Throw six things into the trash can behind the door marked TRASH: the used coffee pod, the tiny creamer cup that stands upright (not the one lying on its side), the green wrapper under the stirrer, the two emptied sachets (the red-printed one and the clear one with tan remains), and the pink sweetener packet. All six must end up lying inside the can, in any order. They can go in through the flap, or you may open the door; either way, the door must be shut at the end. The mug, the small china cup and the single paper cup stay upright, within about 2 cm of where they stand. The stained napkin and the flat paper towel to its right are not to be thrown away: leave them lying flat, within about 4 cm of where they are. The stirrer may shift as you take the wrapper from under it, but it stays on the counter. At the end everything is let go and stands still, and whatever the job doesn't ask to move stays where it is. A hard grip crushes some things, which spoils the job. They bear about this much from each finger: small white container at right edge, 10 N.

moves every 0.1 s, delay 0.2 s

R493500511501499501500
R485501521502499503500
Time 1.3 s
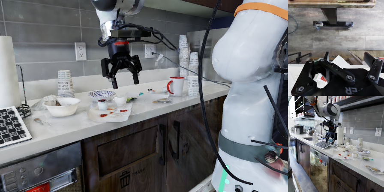C513 R483534418521596485425506434088e555422361

R473503540503498505478
R465505556504497506478
R459510568505496507481
R455514574505496507491
R453519575505495507500
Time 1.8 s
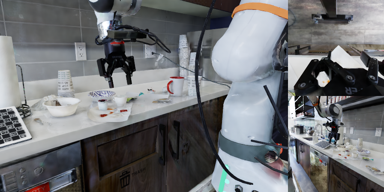C513 R476535427515598489426504433070e551423365

R453522574505495507500
R454525571505495507500
R456527569505495506500
R463524558504495505500
R470521548503496504500
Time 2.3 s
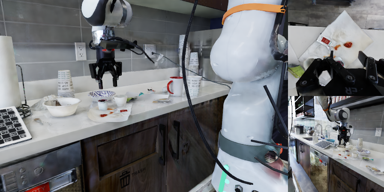C513 R459541452504600497428501431066e539427381

R481513532502497502500
R489506519502497501500
R495500511
R499498506
R500497505
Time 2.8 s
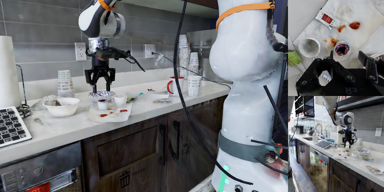C513 R450548465499600499429499429066e531433391

R501499504
R501499503
R502500502
hold
hold
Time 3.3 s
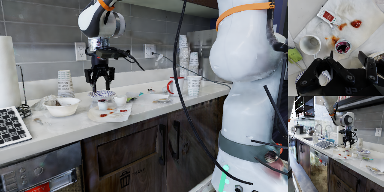C513 R450547466500600501431500428066e530433391

hold
hold
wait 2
R500502499500508499500
R500503499500516500500
R500505499500527500500
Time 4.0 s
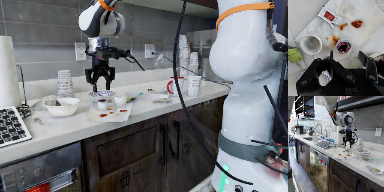C513 R450547467500600501431500428066e530433392

R499507498500535500500
R498509497500539500500
R497510495500541500500
R497511494499542500500
R497511494499542501500
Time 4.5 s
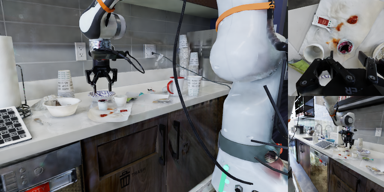C513 R451549467501600501409501459066e530434392

R498512494499542501500
R497513493499543501500
R498515492499541502500
R497516492499539502500
R498517491499535502500
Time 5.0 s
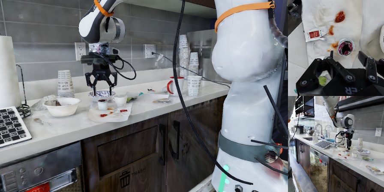C513 R451553467502600501400502503066e528435393

R498517491499533501500
R498517491499528501500
R498518492499524502500
R498518492499518502500
R498518492498514502500
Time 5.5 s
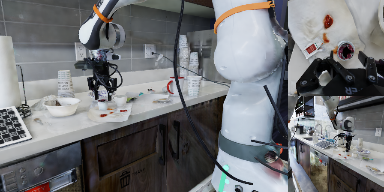C513 R451559467502600501409501542066e525436393

R498513492498510502500
R498508492498507501500
R498503492499505501500
R497501492499505501500
R497500493499504502500
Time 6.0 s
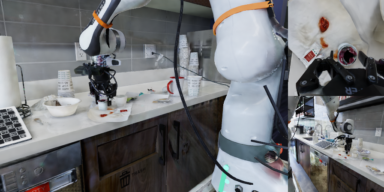C513 R451563467502600501413501550066e524438394

R498500493499504502500
R499500494499503501500
R500500495
R501499496
R501499498
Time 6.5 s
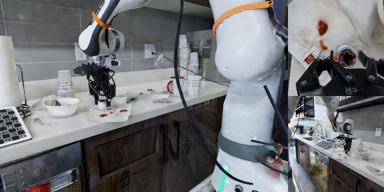C513 R450564466501600500415501552066e523438394

R501498499
R501498499
R501498499
R501498499
hold
hold
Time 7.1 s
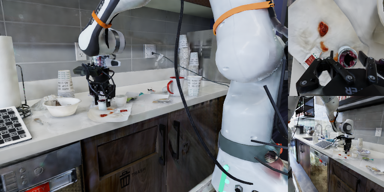C513 R451564465501600500415501553066e523437394

hold
hold
hold
R500500500500500500460
R499500500500500500460
R499500500500500500460
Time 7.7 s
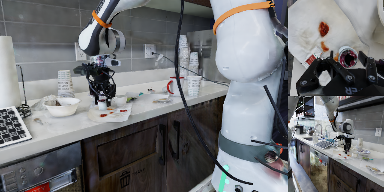C513 R451563465501600500415501553065e524437393

R500500500500500500460
R500500500500500500460
R500501500500500500466
R500501500500500500466
R500501500500500500466
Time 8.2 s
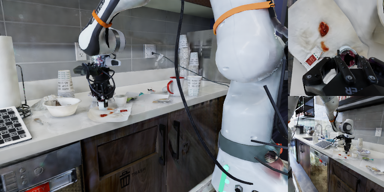C513 R451563465501600500415501553035e524437393

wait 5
R500500500
R500501500
hold
R500501500
R500500500
R499485501
R499470501
R499459501
R500450500
R501460500
R501474500
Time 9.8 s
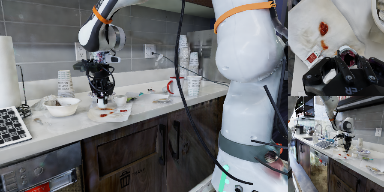C513 R450556465500600501415499553035e526435392

R502487500
R502495501
R501497501
R501497501
R500497502
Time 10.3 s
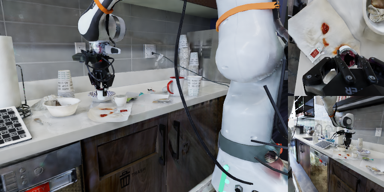C513 R450550465499600501415499553035e528433389

R500497503
R499498503
R500500503
R500501503
R501502502
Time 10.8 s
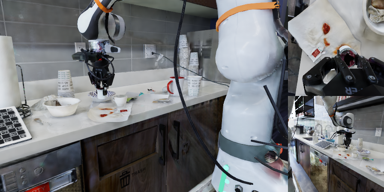C513 R450549465500600500415500553035e528433389

R500502502
R500502501
hold
hold
hold
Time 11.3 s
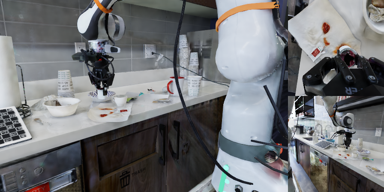C513 R450550465501600500415501553035e528433390

hold
R518500495501494505490
R536500490501489510490
R555502483502483515490
R569500475503480519490
R573499471504480520490
R572499468506480520490
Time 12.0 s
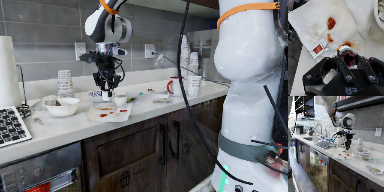C513 R460552465492600500409492542035e534430387

R566500469507481519490
R561502471508482517490
R556505474509482516490
R553506477510483515490
R549508481511484515490
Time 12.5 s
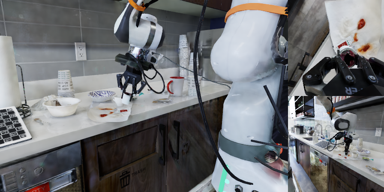C513 R482555458470595500406471519035e548424377

R546509483511484514490
R541510485512484514490
R537512486513484513490
R532514488514484512490
R528516488514483512490
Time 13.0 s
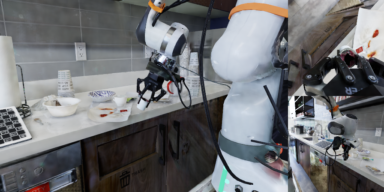C513 R498560454454589501411454497035e555423374

R523519490514483512490
R521523493515482511490
R517530497516483510490
R514536500517483509490
R510544502519483508490
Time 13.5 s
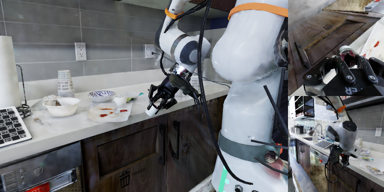C513 R506567451440580504423444470035e555424379

R508550506520484507490
R505560509521485506490
R503569509522486505490
R497580510522488505490
R491589509522490504490
